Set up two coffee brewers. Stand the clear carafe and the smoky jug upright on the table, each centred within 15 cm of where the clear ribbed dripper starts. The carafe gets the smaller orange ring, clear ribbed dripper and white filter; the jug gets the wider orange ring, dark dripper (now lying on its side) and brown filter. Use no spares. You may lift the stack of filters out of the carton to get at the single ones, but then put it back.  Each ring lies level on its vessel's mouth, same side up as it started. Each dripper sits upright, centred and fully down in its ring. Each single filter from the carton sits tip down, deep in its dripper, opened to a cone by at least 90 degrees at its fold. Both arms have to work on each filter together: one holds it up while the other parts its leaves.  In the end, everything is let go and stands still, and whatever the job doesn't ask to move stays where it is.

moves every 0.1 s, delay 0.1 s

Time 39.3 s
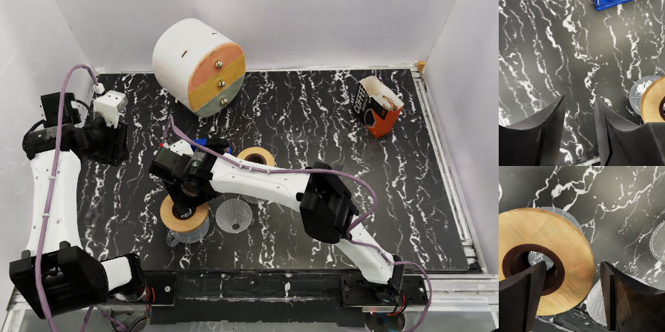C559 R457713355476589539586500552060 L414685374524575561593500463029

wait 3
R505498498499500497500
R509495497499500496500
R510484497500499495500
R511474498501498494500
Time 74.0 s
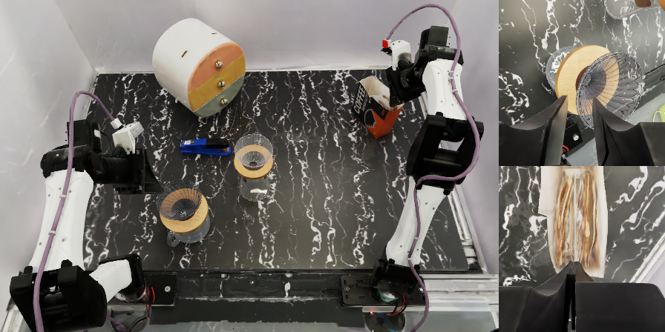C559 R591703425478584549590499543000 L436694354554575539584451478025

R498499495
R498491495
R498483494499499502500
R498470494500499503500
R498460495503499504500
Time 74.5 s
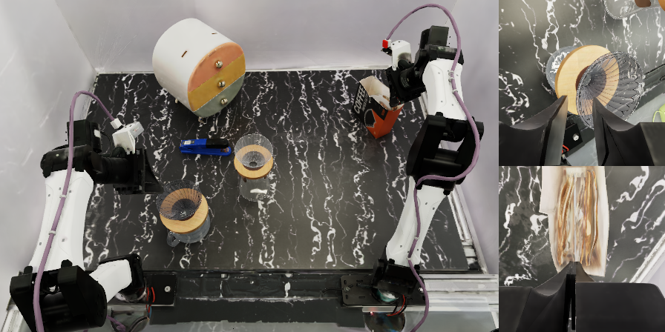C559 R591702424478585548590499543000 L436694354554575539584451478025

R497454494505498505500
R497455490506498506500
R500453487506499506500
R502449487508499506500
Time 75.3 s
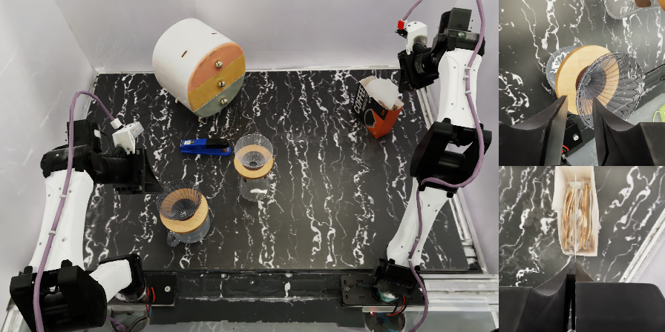C559 R592686423473579556591501542000 L436694354554575539584451478025

R488435492518492502500
R482437487519490501500
R470439476521486500500
R461440469524484499500
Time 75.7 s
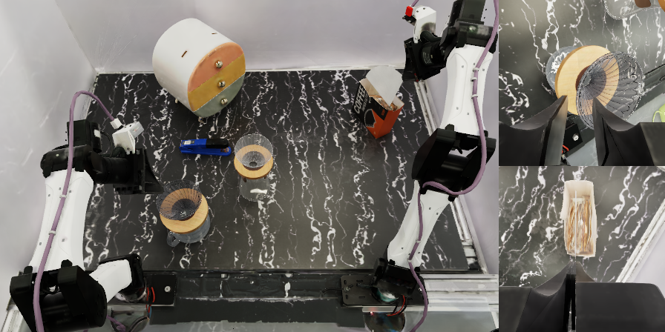C559 R590674422470572563589497546000 L436694354554575539584451478025

R451446463526481498500 L501496503501498501500
R445449462527480497500 L502492506502496502500
R441453464528480497500 L508478511507497505500
R442457464528480497500 L513466514512499508500
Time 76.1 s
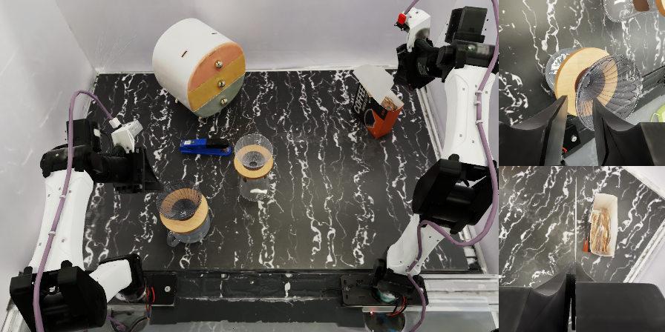C559 R578664409462561569582488556000 L436693355553574540585451480025

R444463464528481497500 L517453517516500510500
R445465464527482497500 L517448520518499511500
R444468463528482496500 L515447522519497512500
R444470463528483496500 L514447524519496512500
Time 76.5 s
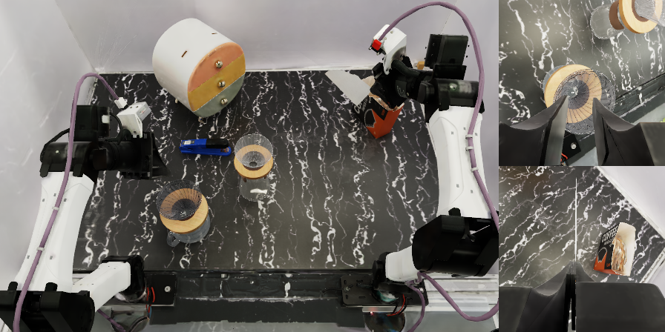C559 R560658396451548573571474565000 L443678359550570550586461468025

R446475463528484496500 L515449525520495512500
R450477464527486496500 L517449528520494512500
R453480466527488497500 L524453528520494512500
R454482467527489497500 L529454528521494511500
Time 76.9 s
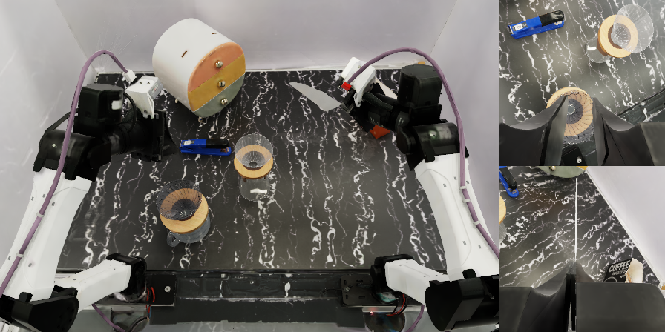C559 R540656382437534570556458571000 L451661364546563563588477459025

R454487467527489498500 L537463525520495509488
R454488467526490498500 L543469522519495508488
R456492468523491499500 L545479519515495506485
R458493469520491500500 L546484518513495505493
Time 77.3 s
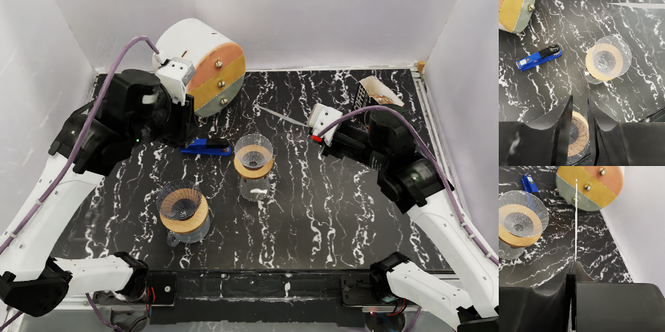C559 R522658367425524562541443572000 L467650367545556570586491451012

R469493478516495500500 L534488517510494503490
R480492486513498501500 L524490515509494502500
R493487498510502502500 L510490513507494500500
R501485504508504503500 L502490510506494500500
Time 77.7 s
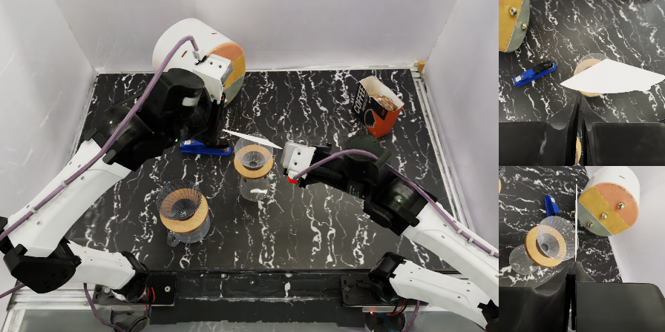C559 R509661357418520553530435570000 L479649369544553572586498449000

R504483506507504503500 L500491508505495499500
R504484505506503503500 L500493507504496499500
R503486504506502502500 L501495506504496500500
R503487503505502502500 L501496506504497500500
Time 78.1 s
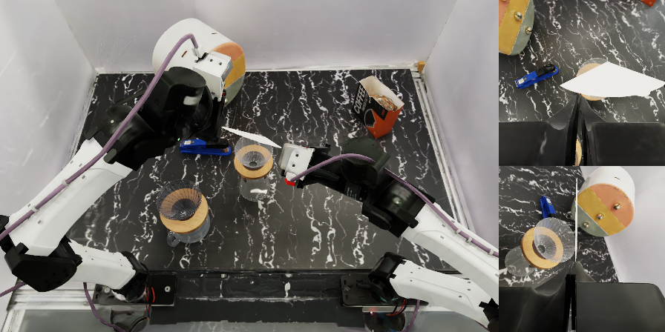C559 R509660358419518555532434568000 L479648370543552574587499451000

R503488502505501502500 L501496505503497500500
R502490502503501502500 L501498504
R501493501 L500499503
R501497501
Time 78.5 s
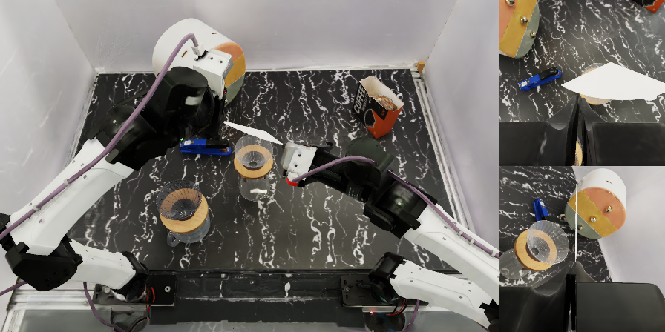C559 R509658358419515557533432565000 L479647371541550577588500453000

hold
hold
hold
hold
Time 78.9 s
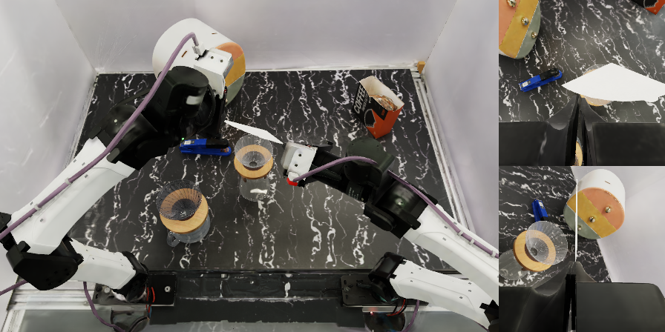C559 R510658358419514557534432565000 L479647371540549577589500454000

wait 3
L507503503500503497500
L513504508500506494500
L513515518498506494500
L511529526496505495500
L505538521494504498500
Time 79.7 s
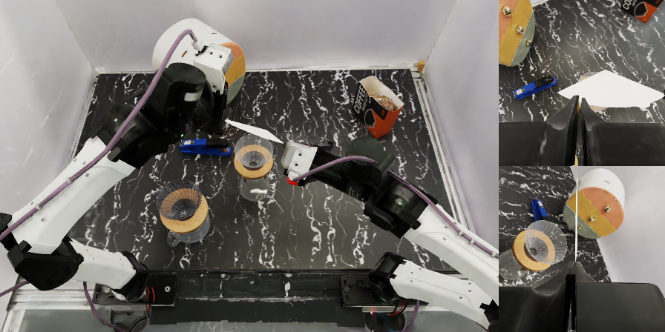C559 R510657358419514557534432565000 L481646374545546577588496452000

L504539511495504500500
L503531497497505500500
L500524489499504499500
L498518483500503499500
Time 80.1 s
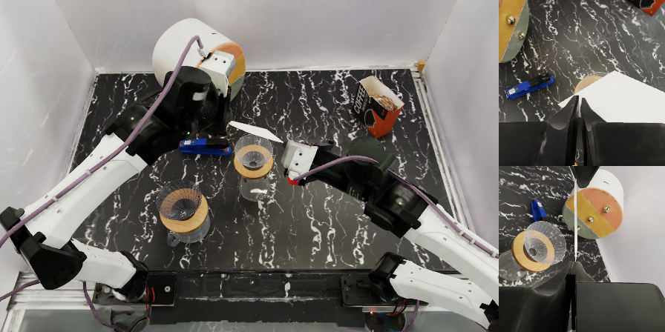C559 R510657358419514557534431564000 L482657378545550574587493452000

L498514479501503499500
L501512481
L502514484499502500500
L499513492
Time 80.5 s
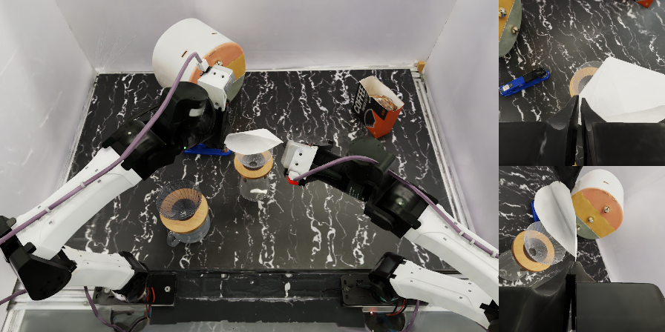C559 R510657358419514557534431564000 L481660373548549573585493449000

L498511496
L491508493499498501500
L486507488498497502500
L485501480499496501500
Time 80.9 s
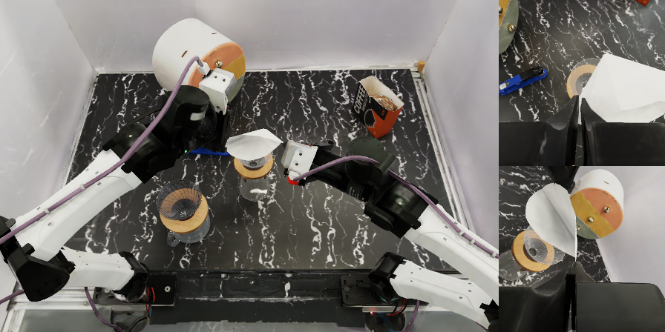C559 R510657358419514557534431564000 L482660372548549573586492449000

L485497475499496500500
L497506469
L506515468498499502500
L515524472497501503500
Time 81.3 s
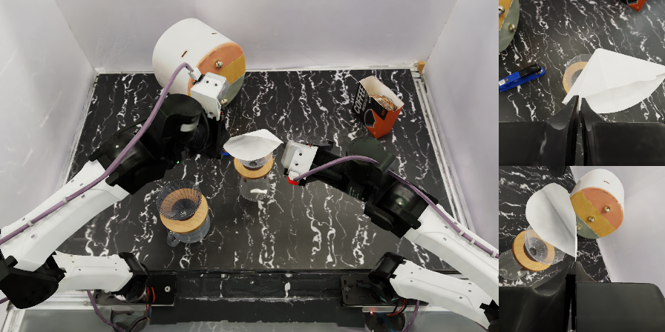C559 R510657358419514557534432565000 L481656365550545574585490449000

L518531479497502504500
L513529500497498504500
L511525517498496503500
L509524522499495503500
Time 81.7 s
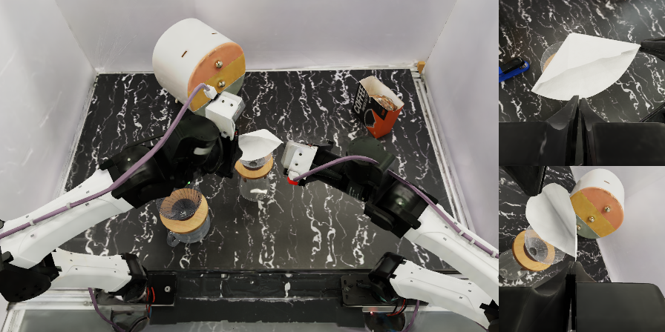C559 R510657358419514557534432565000 L488660358552547571583490445000

L507524519499495502500
L507522508500498500500
L506522501
L508524498499500499500
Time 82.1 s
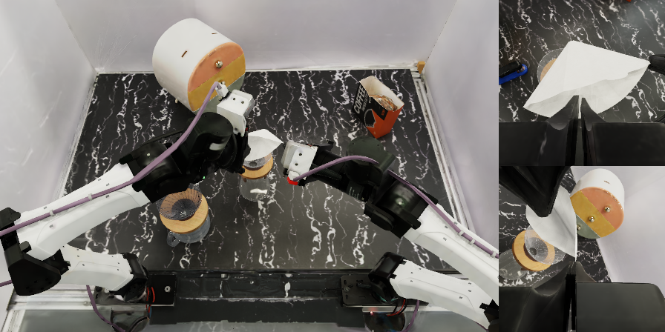C559 R510657358419514557534432565000 L491665362550548572585490448000

L510523496
L513521496499501498500
L515521496499501497500
L515521498498501497500
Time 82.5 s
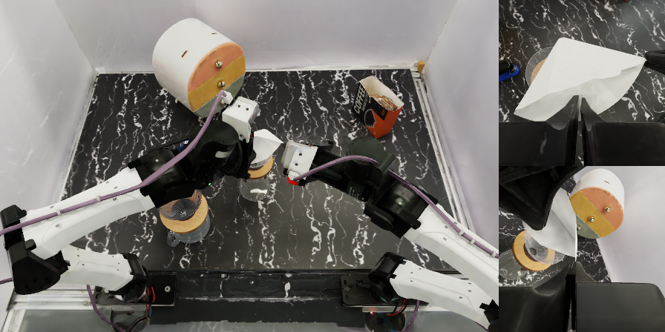C559 R510657358419514557534432565000 L495668361552547571584488447000

L516521499498501497500
L517519500498501498500
L517519500498502498500
L514519499498502499500
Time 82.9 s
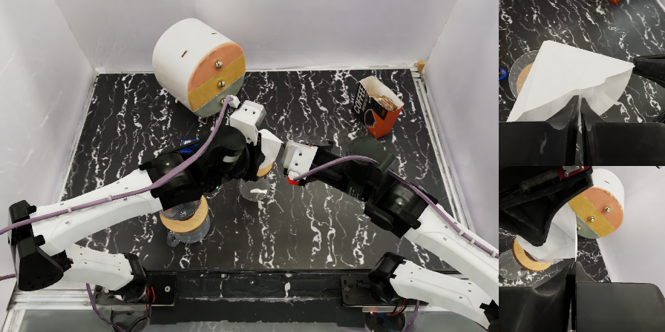C559 R510657358419514557534432565000 L500670361555545571583484446000

L511518499
L507517498
L504516497497501501500
L498516495497501503500
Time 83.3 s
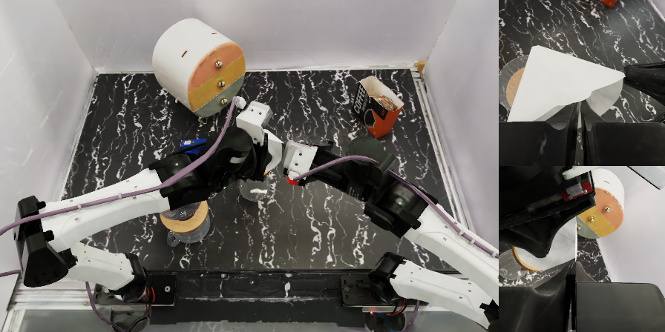C559 R510657358419514557534432565000 L503671362556543571582482446000

L493516492496500504500
L486511486496500505500
L480507481496499505500
L473500473497498505500
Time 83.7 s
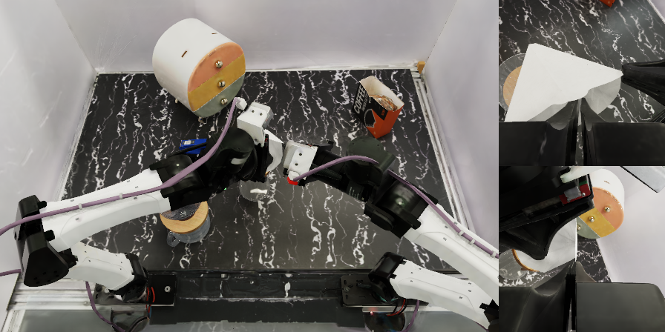C559 R510657358419514557534432565000 L503672360556544570582481446000

L469492467499497503500
L471493463499498503500
L474497461499498503500
L479506469499499504500
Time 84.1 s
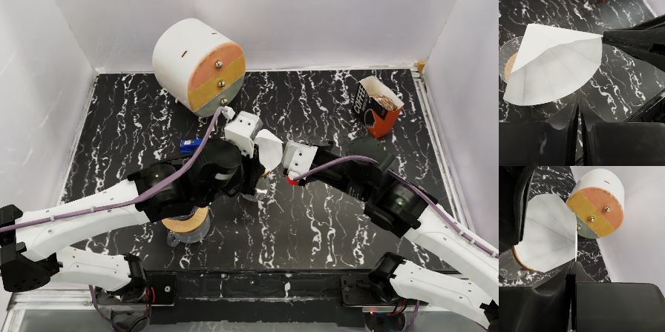C559 R510657358419514557534432565000 L498666350559543569580480444000

L483511477498498505500
R498501500495499502500 L485514489499497506500
R496502499490498505500 L487517496499497506500
R496500504482499509500 L488516500499497506500
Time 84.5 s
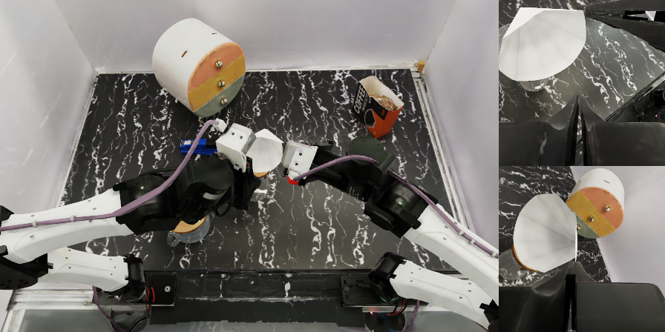C559 R510657359419514557534432565000 L496664342560542568579478443000

R496497507477499513500 L489515501499498506500
R497496510472499516500 L489515501499498506500
R497497510469499518500 L490515500499498506500
R496500507467498518500 L491514500499498505500
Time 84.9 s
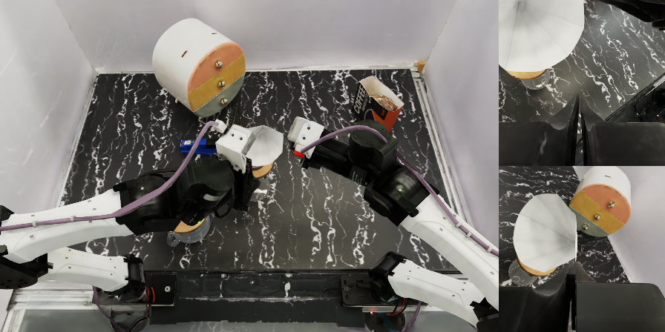C559 R511655364420515558543449574000 L496665342559543568580479444000

R496500505466497518500 L493511500500499504500
R496498503465497517500 L496506500
R496500503464497515500
R496503502462497512500
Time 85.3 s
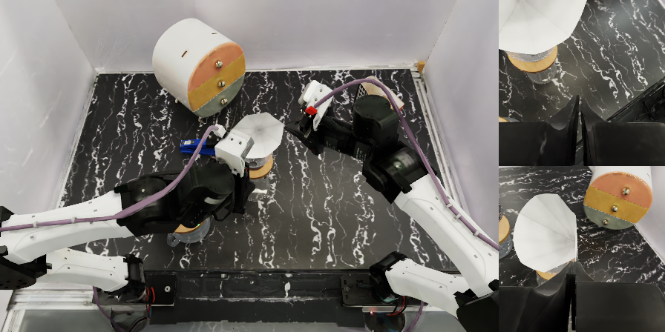C559 R512654370418519555551480583000 L493668342556546569582482445000

R496506501461497510500
R497507502462498508500
R497509502462498506500
R497511504465499505500
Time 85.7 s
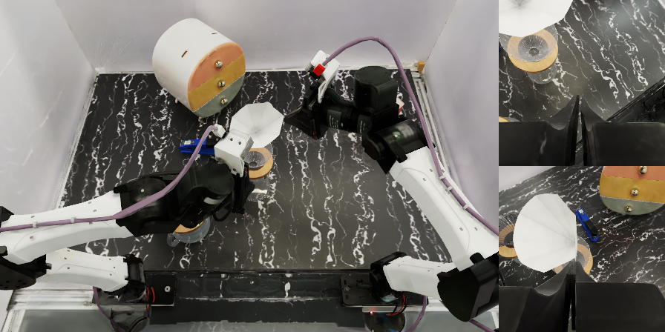C559 R512654375417527549553512584000 L493668342556546569582482445000

R497512506468499504500
R498513504474499503500
R498512501480499502500
R498508496486498502500
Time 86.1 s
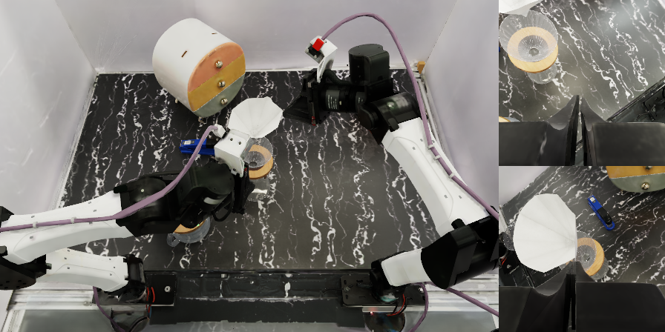C559 R512656381417536542554535577000 L493668342556546569582482445000

R498504493491498502500
R498501492494498502500
R498500493496498501500
R498500494497498501500
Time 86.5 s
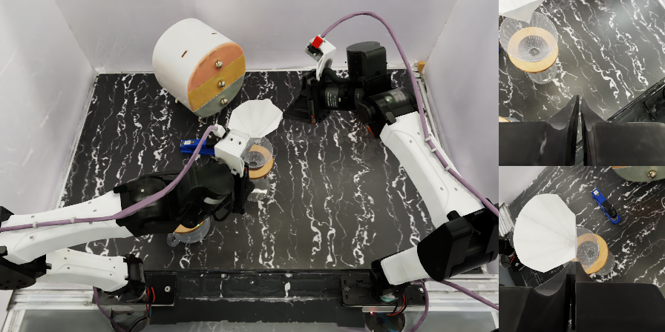C559 R512658381417539540554540574000 L493668342556546569582483445000

R498500494497498501500
R498501495497498501500
R498501496
R499501498
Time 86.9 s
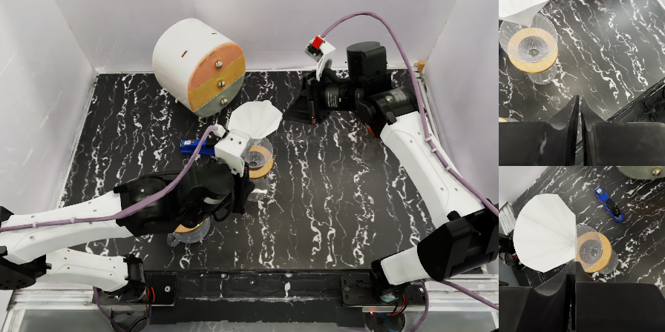C559 R512658379416539538553542574000 L493668342556546569582483445000

hold
hold
hold
hold
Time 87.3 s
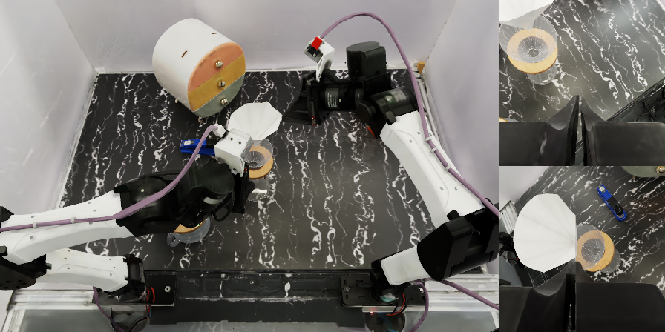C559 R511658379416539537552544573000 L493668342556546569582482445000

hold
R499501502501500501500
R498502503502500501500
R497510505
R496519507502500502500
R496533506
R496541504499500501500
R497539503
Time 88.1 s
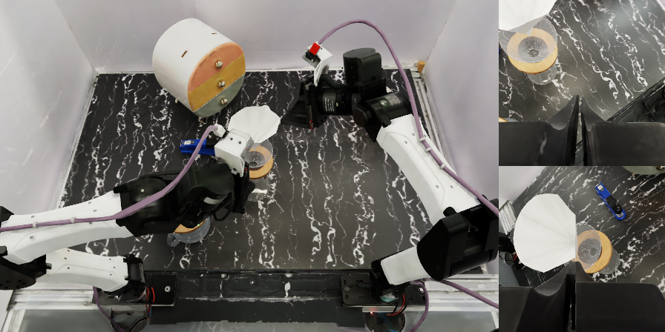C559 R511664380415539536552545573000 L493668342556546569582482445000

R497532502502500501500
R497525502
R498519501503500501500
R498511501503500501500
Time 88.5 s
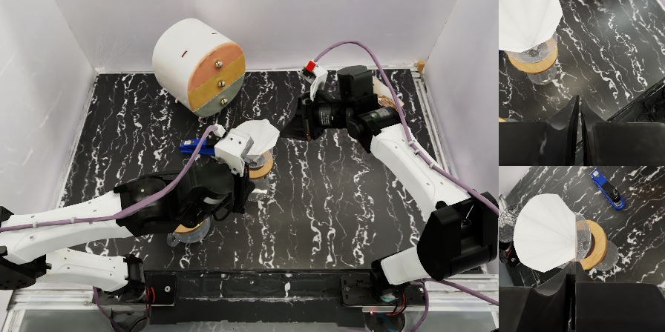C559 R511675380416541535552547571000 L493668342556546569582482445000

R498507500
R498505499
R498505499
R499505498
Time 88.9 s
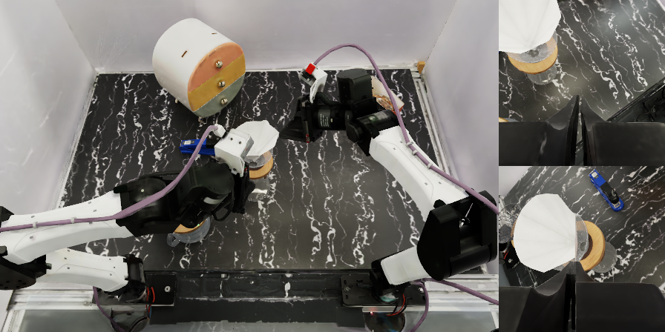C559 R510677381416540536552546572000 L493668342556546569582482445000

R499505498
R499505498
R499504498
R500500499501500500514
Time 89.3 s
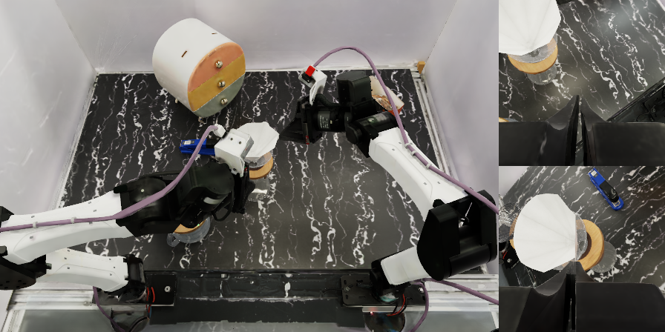C559 R510678381416540536552546571000 L493668342556546569582482445000

R500497500502500500514
R501497500501500500513
R500497500
R501498500
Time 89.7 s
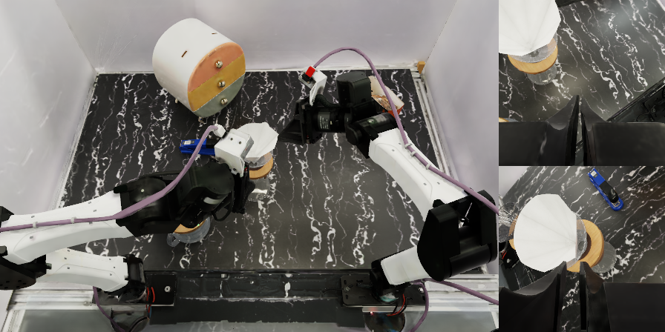C559 R510678381415539536552546572014 L493668342556546569582482445000

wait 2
R503500495498500498500
R506500491496499497500
R516492493496500494500
R525484497497501491500
R542477512499503487500
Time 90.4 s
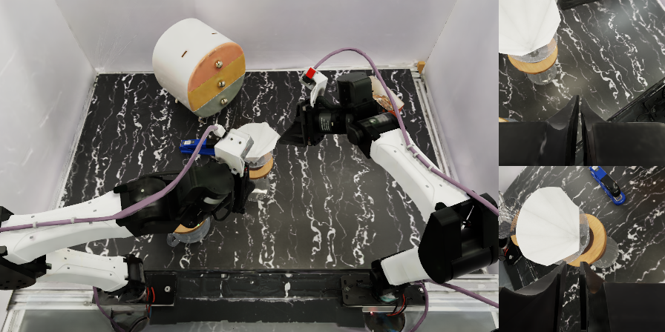C559 R512677379416542535553547571014 L493668342556546569582482445000

R557480524500506485500
R570495534497508482500
R576513537493509480500
R578524538491509479500
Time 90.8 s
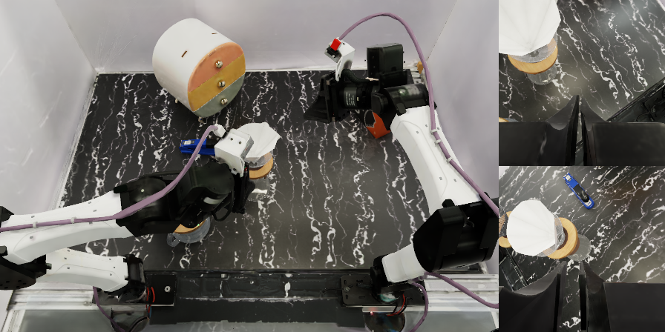C559 R528666389425548545564536568014 L493668342556546569582482445000

R579526538491509479500
R579528538493509479500
R580528538494510479500
R579535538494510478500
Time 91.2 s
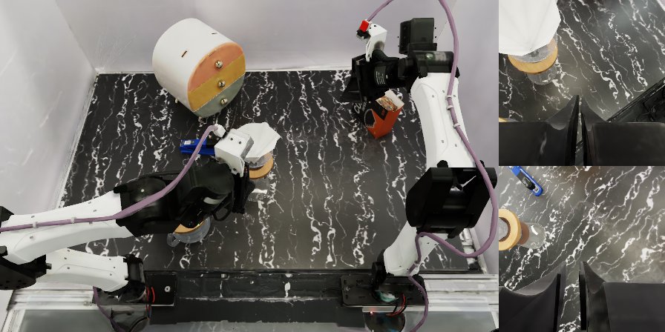C559 R552670403441562552577525558014 L493668342556546569582482445000

R579538538494511478500
R576545536494510479500
R574549534494510479500
R567551529493509482500
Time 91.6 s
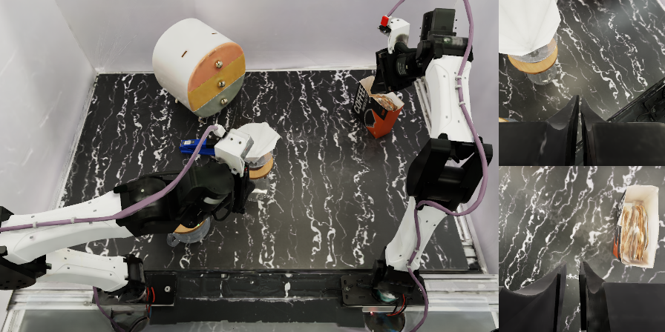C559 R574679416460573556587512548014 L493668342556546569582482445000

R562550528494508484500
R549539523496506488500
R539529519498505491500
R525516512500503494500
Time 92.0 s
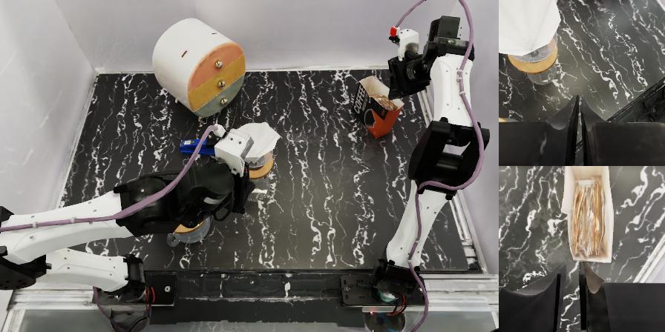C559 R589693423473581553591504541014 L493668342556546569582482445000

R516506508501501496500
R511503506501500497500
R509504504
R509504503
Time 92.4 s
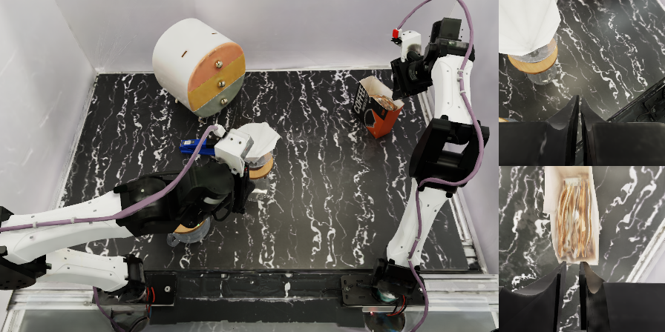C559 R592695425476581554592501540014 L493668342556546569582482445000

R509504503
R508505502
R506506501
R503505500
